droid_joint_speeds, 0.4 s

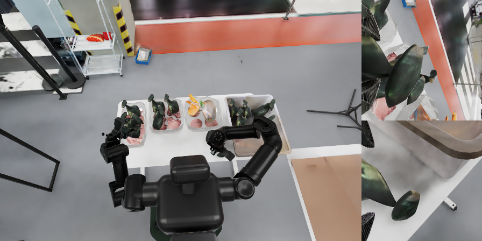R joints 76 -134 -49 -119 53 -45 67, 364 -273 84, 30 -34 -89, -60 66 -46, 95. L joints -6 21 20 -131 -14 61 -65, 508 309 256, 77 -43 -47, -52 -85 -7, 63. Camera -132 31 1374, 49 -2 -87, -5 -100 -1

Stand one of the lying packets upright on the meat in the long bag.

[0.00, 0.00, 0.00, 0.00, 0.00, 0.00, 0.00, 0.00, -0.12, -0.10, 0.07, 0.26, 0.01, 0.18, 0.10, 0.76]
